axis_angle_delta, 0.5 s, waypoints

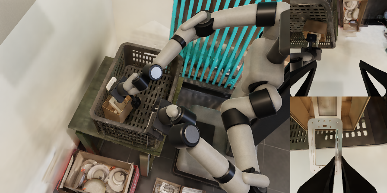R 568 153 770, 69 -15 -71, 22 98 1, 12. L 347 316 925, 55 -2 -84, 2 100 -1, 89. Camera 265 661 1702, 14 -49 -86, -96 -29 0

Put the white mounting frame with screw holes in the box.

right position: -1.1 0.2 -7.5; rotation: -0.09 0.89 -0.44 0.4; gripper: 0.0
left position: 0.0 -0.1 0.0; rotation: 0.17 0.96 0.22 0.2
